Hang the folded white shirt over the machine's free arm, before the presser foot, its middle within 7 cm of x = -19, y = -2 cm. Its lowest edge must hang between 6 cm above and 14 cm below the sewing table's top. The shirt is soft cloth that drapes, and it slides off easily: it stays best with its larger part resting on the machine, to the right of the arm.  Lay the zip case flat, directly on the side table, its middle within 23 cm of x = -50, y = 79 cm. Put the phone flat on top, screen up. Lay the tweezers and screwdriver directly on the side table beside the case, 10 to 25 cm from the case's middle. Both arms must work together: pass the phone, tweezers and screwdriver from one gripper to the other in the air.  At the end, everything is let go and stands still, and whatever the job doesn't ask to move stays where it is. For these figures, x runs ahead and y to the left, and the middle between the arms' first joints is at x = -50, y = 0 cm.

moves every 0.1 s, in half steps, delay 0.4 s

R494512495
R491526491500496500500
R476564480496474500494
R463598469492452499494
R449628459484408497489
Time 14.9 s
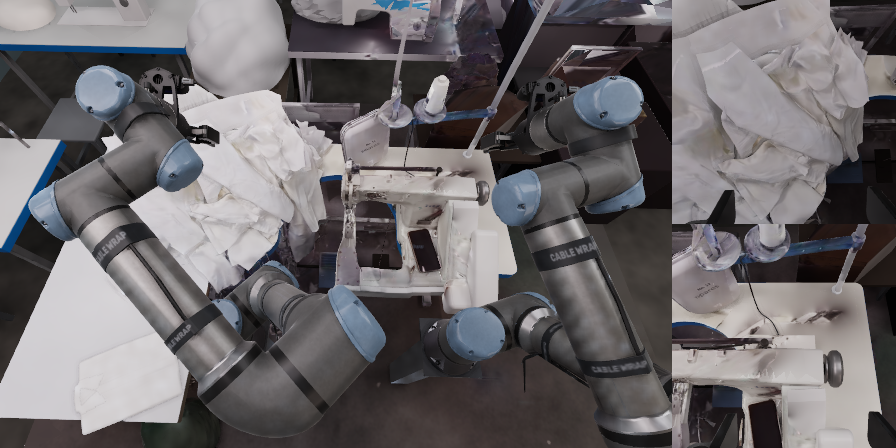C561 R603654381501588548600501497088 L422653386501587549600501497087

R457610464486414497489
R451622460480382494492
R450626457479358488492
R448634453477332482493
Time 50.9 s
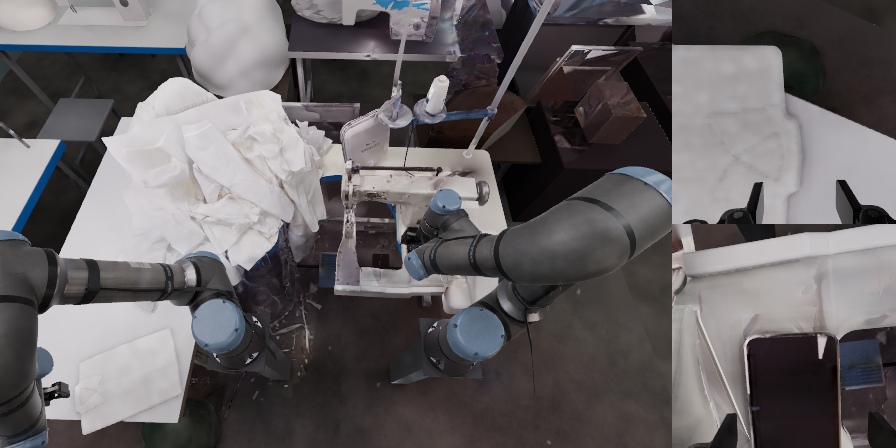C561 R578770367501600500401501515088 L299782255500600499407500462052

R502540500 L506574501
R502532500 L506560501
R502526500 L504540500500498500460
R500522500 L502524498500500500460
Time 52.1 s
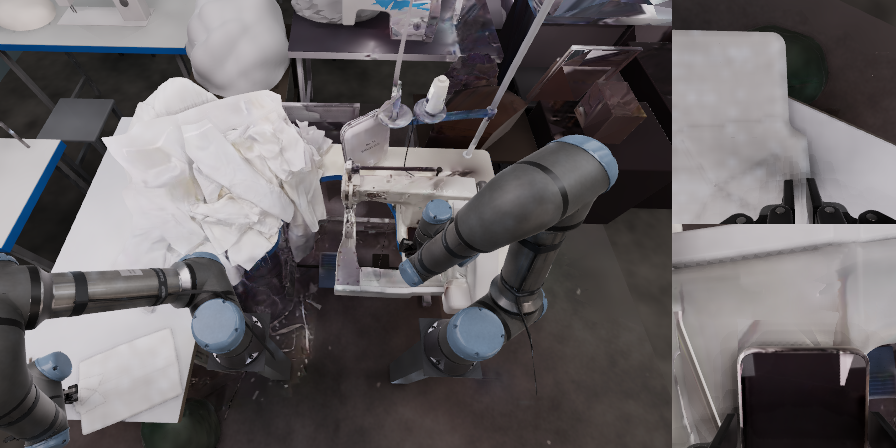C561 R579781366504600499401504512088 L299797255500600500408500461012

R487448485500500500460 L527394512500506500492
R484424480 L535378515500508500492
R482396474 L544364520500510500492
R483376470 L554358523500512500492
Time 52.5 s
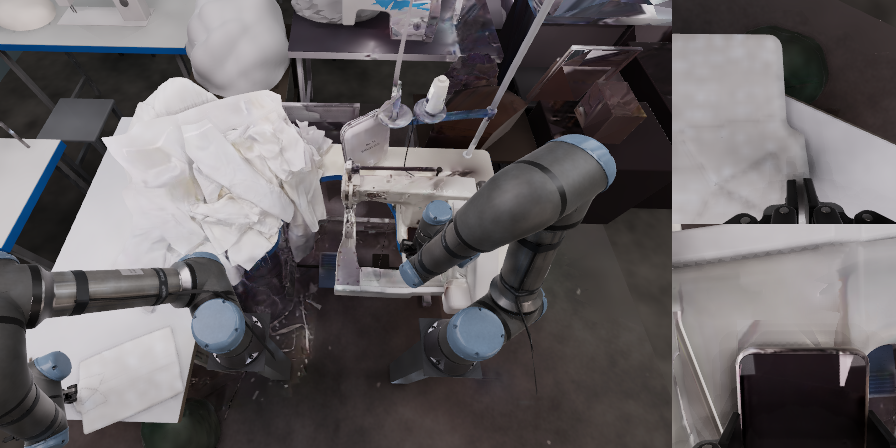C561 R579780366504600499401504512081 L301792255500600500408500461008

R491352467502484500490 L566352530500514500492
R499332466502470500490 L573348533500516500492
R511320467506442503490 L579350535500516500492
R523314468508418503490 L581352535500514500492
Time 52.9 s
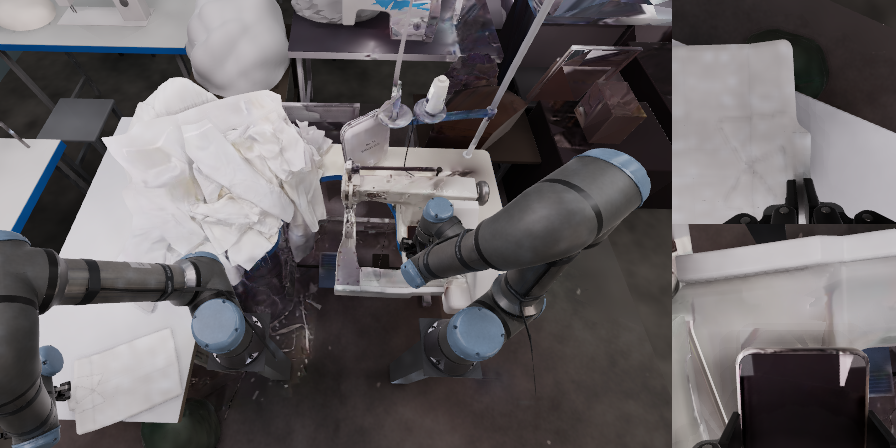C561 R577769363504600499401504512081 L305776257500600500406500465008

R546318474512390505490 L575368533500512500492
R566324480513372507490 L568384530500508500492
R587342488513360509490 L554412523
R577380493509386509490 L537440517
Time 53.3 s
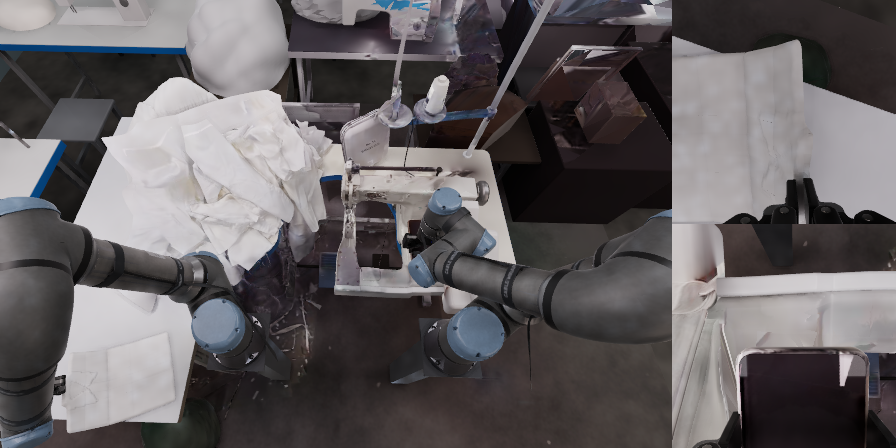C561 R577749360503600502400503491081 L314758261500600500404500471008

R587392498509384511490 L527458512
R572418498507408509490 L517474508
R588422504507402511490 L512484505
R576438505505420508490 L506490503
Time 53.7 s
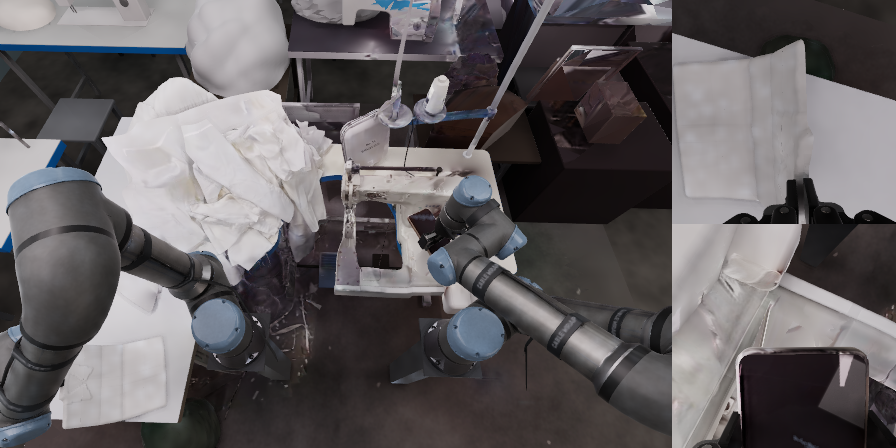C561 R586731358497600506417501444081 L321747264500600500404500473008

R594434508505410510490 L504494502
R582446507503424508490 L502496502
R601440511503422508490
R619436514501420510490
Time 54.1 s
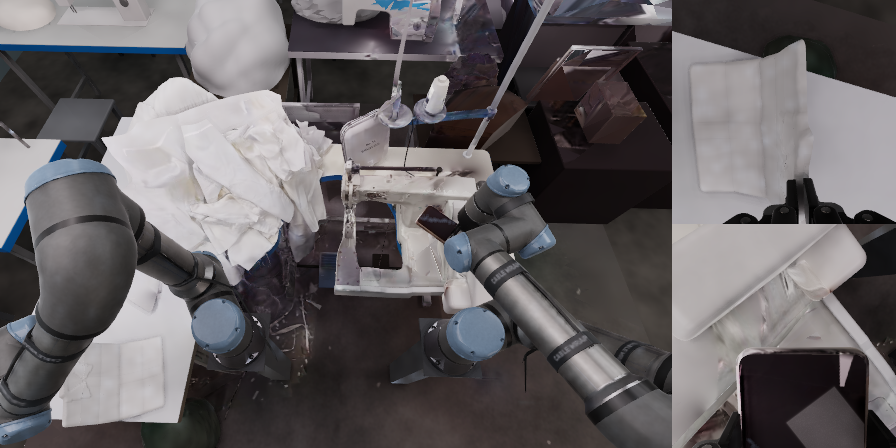C561 R594722358491599507442500418081 L322745264500600500404500474008

R621438515501432508490
R619440514501444508490
R595452512501462506490
R574462508500478504490
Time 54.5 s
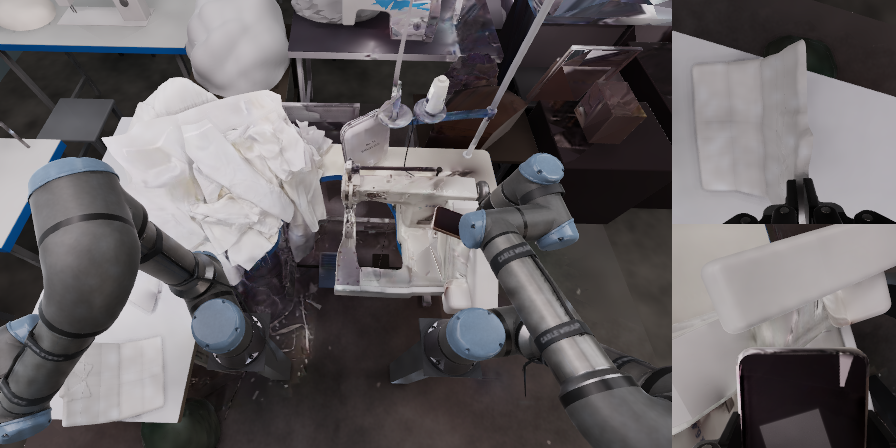C561 R605716359486599504472500404081 L323744265500600500404500474008

R548474506500488502490
R528484502500494500490
R516490501
R508494501
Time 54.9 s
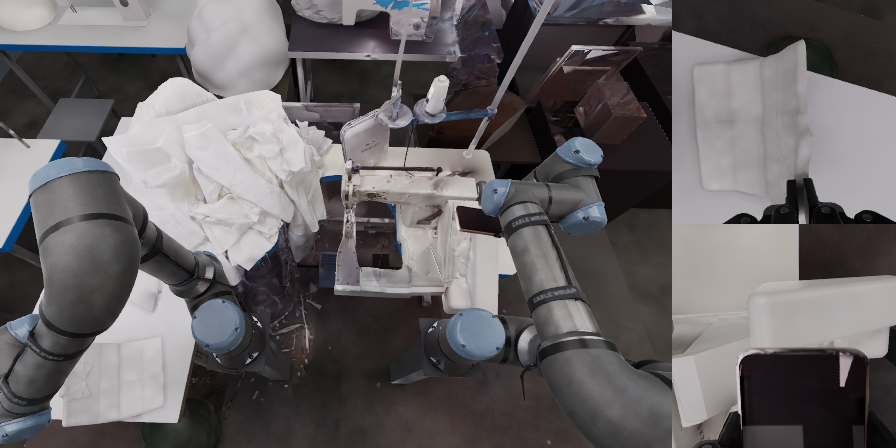C561 R620709361483599500494500400081 L323744265500600500404500474008

R504496500
R502496500
hold
hold
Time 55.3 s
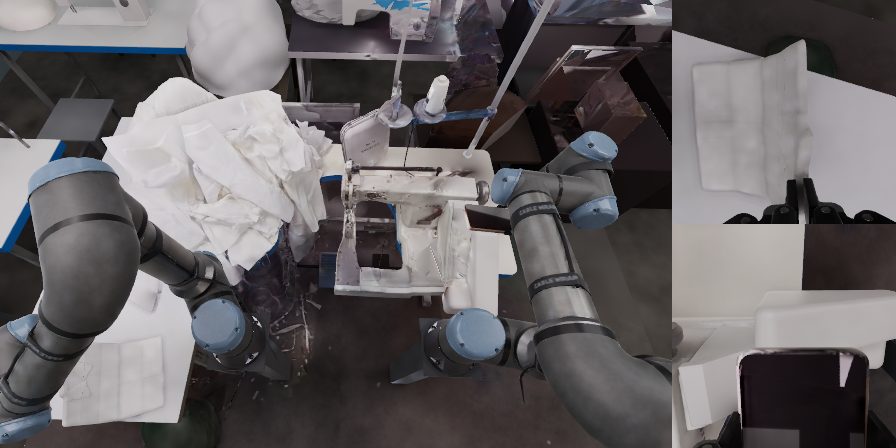C561 R622708362483599500496499400081 L322744265500600500404500474008

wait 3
L502486502
L503474506
L509438515500508500492
L514406525500512500492
L519374534500526500492
L523354540500538500492
